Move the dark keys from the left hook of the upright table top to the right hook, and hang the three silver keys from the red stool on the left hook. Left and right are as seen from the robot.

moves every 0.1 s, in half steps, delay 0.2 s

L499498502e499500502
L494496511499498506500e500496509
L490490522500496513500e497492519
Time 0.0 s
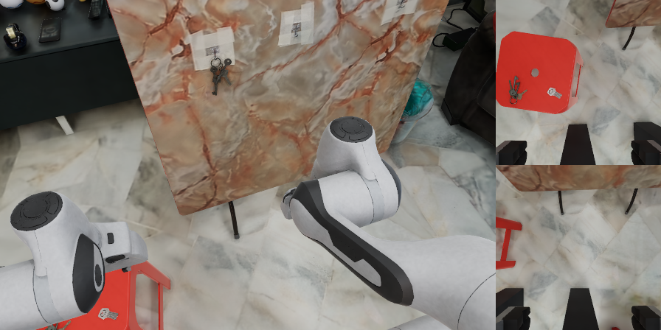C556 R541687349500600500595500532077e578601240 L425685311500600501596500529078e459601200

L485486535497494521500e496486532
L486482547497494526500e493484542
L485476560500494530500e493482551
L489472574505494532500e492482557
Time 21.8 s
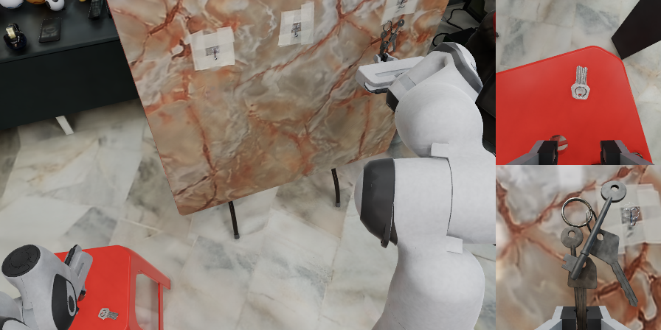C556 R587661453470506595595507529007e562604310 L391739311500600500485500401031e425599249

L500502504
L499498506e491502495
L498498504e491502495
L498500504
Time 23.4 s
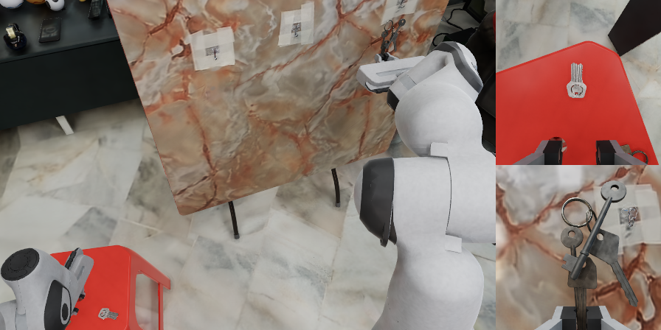C556 R589661454470506595595507529007e562605312 L392742311500600500478500402021e418602247

R535500540 L526540498501516503500e452530513
R532500533 L522536498502512501500
R526502528 L515530497500510500500
R514500517 L511514501500506500500
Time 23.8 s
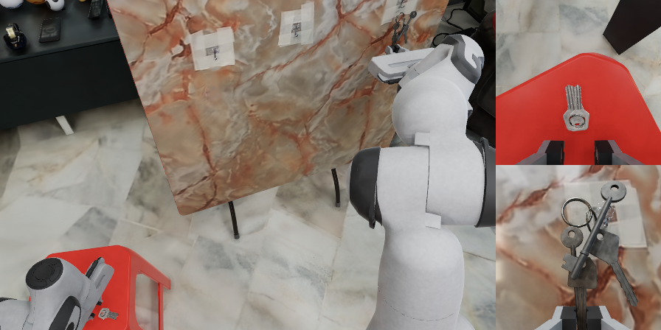C556 R598661462470505595595507530007e562610320 L399752309500600500466500406022e409607250

R513502514 L504506502
R511502513
R514502517
R512502516
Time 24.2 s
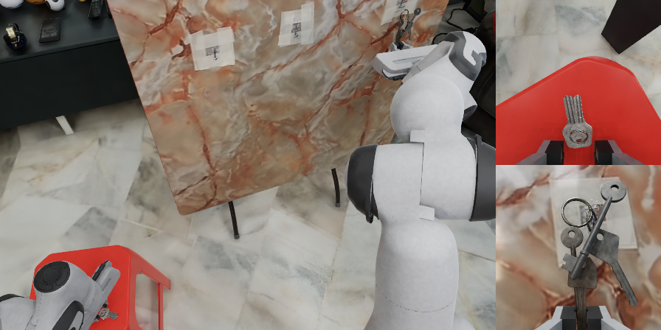C556 R601661465470505595595507530007e563613323 L400755309501600500463500407022e406609252

R511502513
R511500513
R513502514
R508502511
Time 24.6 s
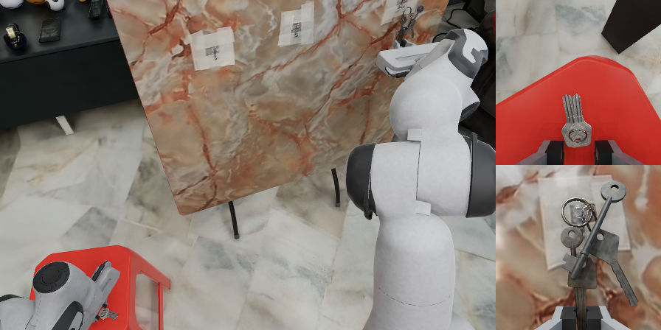C556 R604661468470505595595507530007e563615326 L400755309501600500463500407022e406609252

R503502506
hold
hold
hold
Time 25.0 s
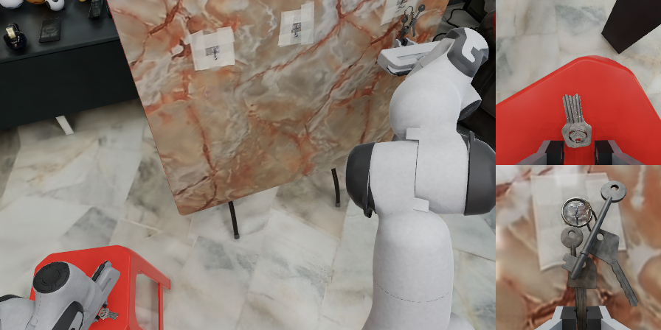C556 R605661469469505595595507530007e564616327 L400755309501600500463500407022e406609252

hold
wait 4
R497500510501498503500 L497508501
R492500519 L496518503
R490500527500496500500 L495524504
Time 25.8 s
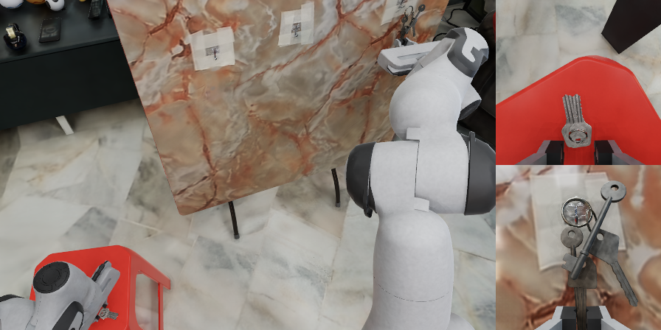C556 R605661469469505595595508530007e564617328 L400755309500600500463500407022e405610252

R491500525 L495522504
R497498514 L496510503
R499502511 L500506500
R497504510 L502506501
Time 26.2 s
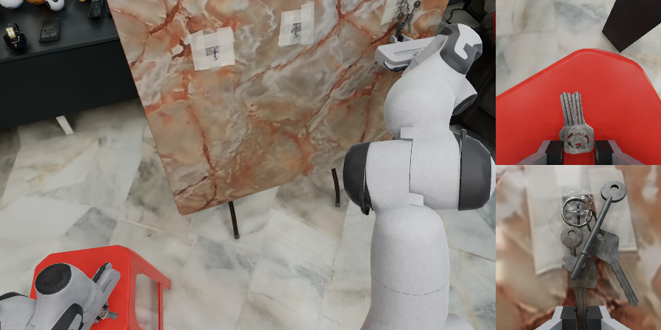C556 R603661474467505594594508532007e564619330 L399759310501600500463500407022e403612254

R497504510 L500506500
R499506506 L499506502
R501508503 L499506502
R499510502 L502506501
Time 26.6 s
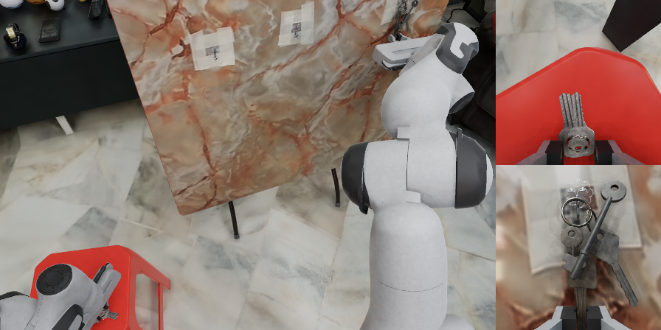C556 R602662475467505594594508532007e564621332 L399760310500600500463500407022e402613255

R499512502 L500504500
R500510500 L500502500
R500506500
hold
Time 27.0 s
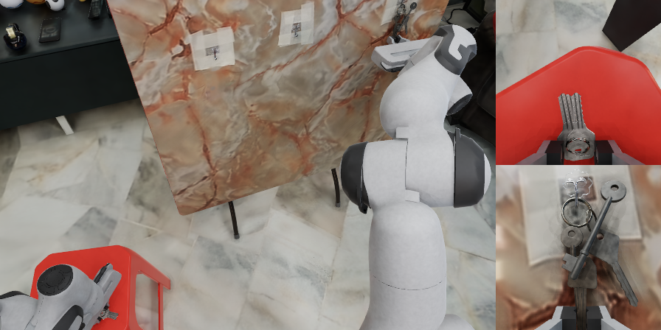C556 R602664476468505594594508532007e564622332 L399760310500600500463500407022e401614255

hold
hold
R498498499502500501519 L499502502
R498498499502500501519
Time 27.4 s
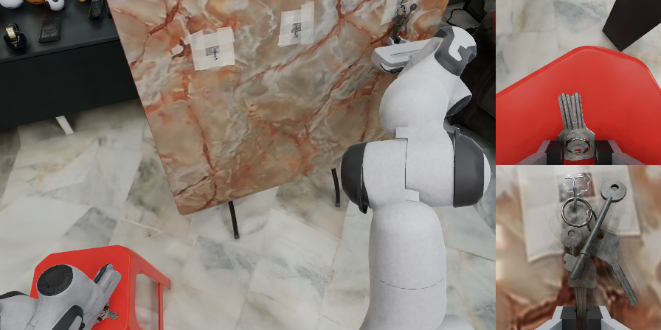C556 R602665476467505594594508532007e564622333 L399760310500600500463500407022e401614255

R501500498500500500513
hold
hold
hold
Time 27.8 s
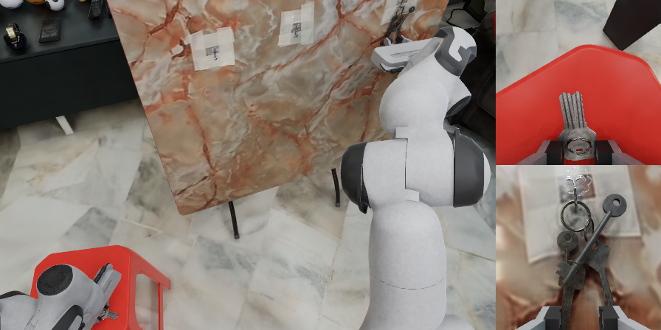C556 R602665476468504594594508532026e564622333 L399761310501600500463500407022e401614255

hold
L500502500499500502495
L500502500499500502495
L500500500500502500495
L498500499500500500495
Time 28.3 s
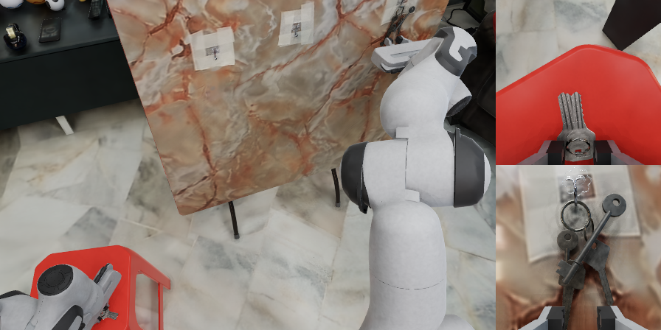C556 R602665476467504594594508532024e564622333 L399761310500600500463500407019e401614256

L498500499500500500495
L502500501500500500495
L502500501500500500509
hold
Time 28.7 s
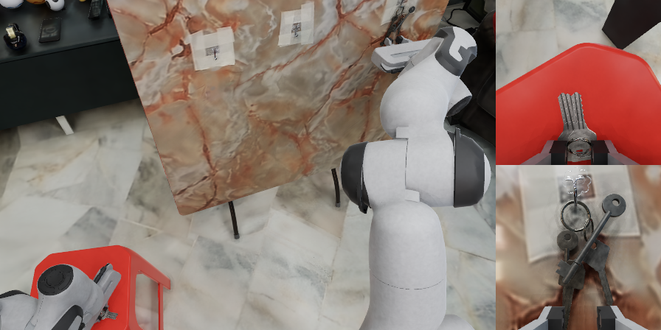C556 R602665476467504594594508532024e564622333 L399761310500600500463500407017e401614256

hold
hold
R504502488 L500486500
R509502475 L500472500
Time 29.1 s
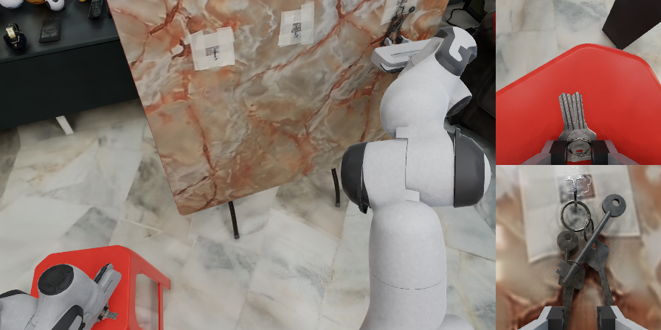C556 R602665476467504594594508532024e564621332 L399761310500600500463500407017e402613255

R514500458 L499458497
R515500451 L500456496
R518500442 L503452499
R520500434 L502448501
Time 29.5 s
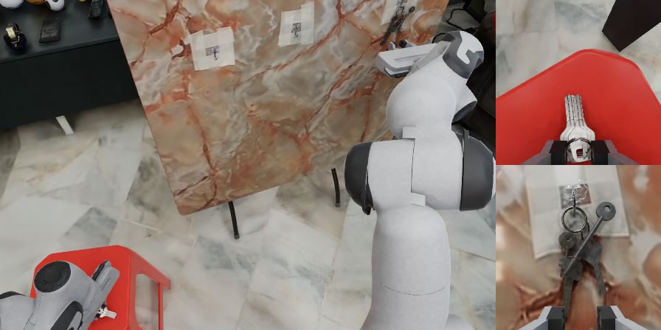C556 R605665470468505595594508532024e564618329 L399755310500600500463500407017e405610253

R514498453 L501464498
R513498455 L511464506500492500500e524482472
R516500450 L521458520501482498500e527482471
R516500450 L513458518500484500500
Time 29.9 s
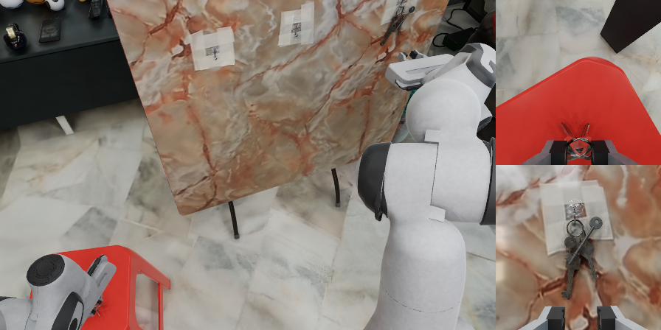C556 R609664459468505595594508532024e567611321 L400747311500600500464500407017e414604248

R508494473 L521460520497480501500
L532456529500472500500
R496504507 L528456529499476502500e537484486
R503500504 L527456526497476501500e525488479
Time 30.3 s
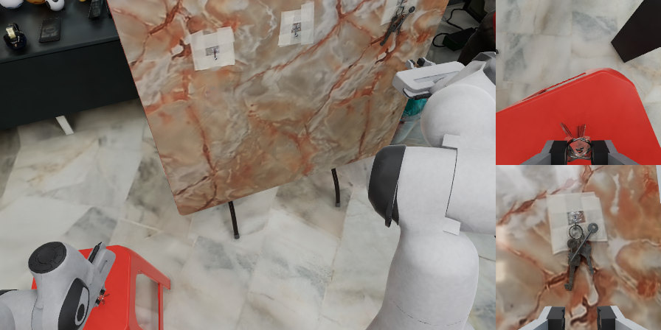C556 R611664452467504594594508532024e568608317 L404739316501600501479501402017e420600244

L526454532499472497500
L524456531501476498500
L533458532499476502500
L533454532499472502500
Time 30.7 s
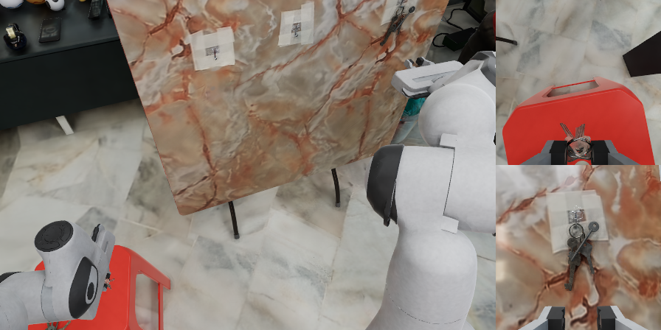C556 R611664452467504594594508532024e568608317 L410729323501600501497501400017e425598241

L525456529498476499500
L527456530498476499500e489502483
L531456531498472499500e490502485
L529456530498476499500
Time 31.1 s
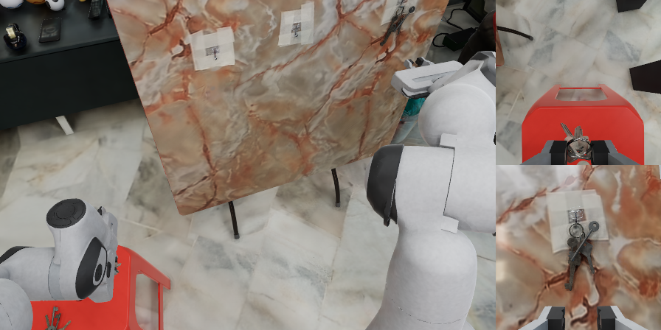C556 R611664452467504594594508532024e568608317 L416721329500600500516500401017e426597237

L527456530499476502500
L530456532500472500500
L529458530500476500500
L527458530499476497500
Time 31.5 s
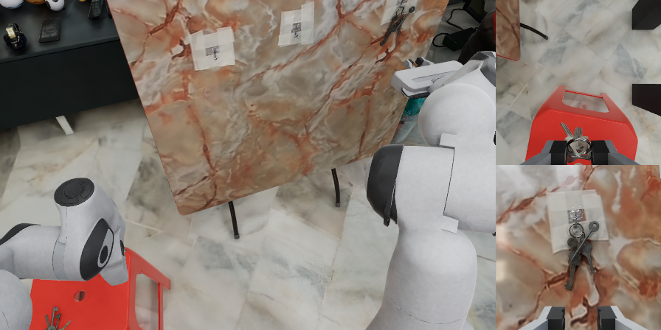C556 R611664452467504594594508532024e568608317 L422712336500600501535501406017e425597236

L528456533500472496500
L527458530500476496500
L531458531501476498500e498500504
L530458532502472496500e500500504
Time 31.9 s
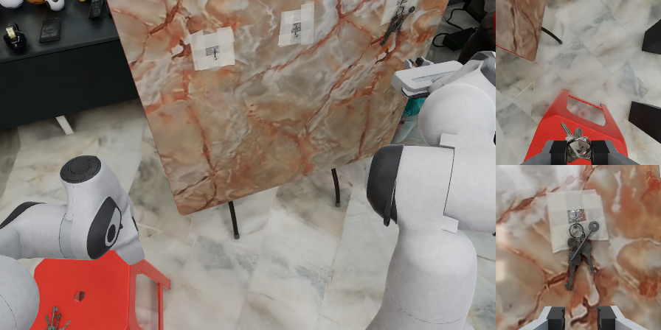C556 R611664452467504594594508532024e568608317 L428702343502600502552501415017e427597236

L528460531502476496500
L527460530502476496500
L529460534503472495500
L528464531502476496500
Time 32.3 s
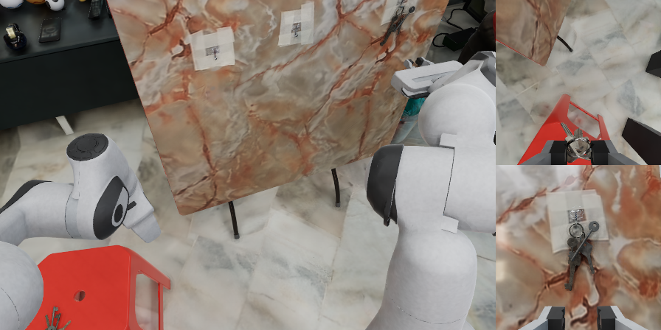C556 R611664452467504594594508532024e568608317 L434694349504600504567501426017e428597237

L529466534505478496500
L533468540511474492500
L527474535510480494500
L528480536512480495500
